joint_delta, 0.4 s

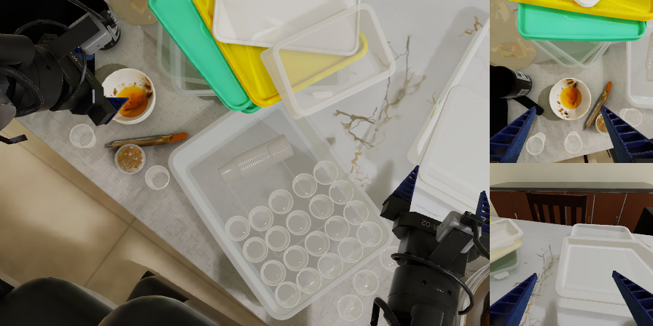R joints 9 -19 5 -134 -9 40 -82, 444 -223 184, 96 14 -26, 15 -99 2, 103. L joints 1 43 26 -138 58 99 90, 324 325 168, 49 -16 -86, -35 -94 -3, 91. Camera 200 -5 965, 14 8 -99, 51 -86 0

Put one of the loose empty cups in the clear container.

L608585484539576456631470
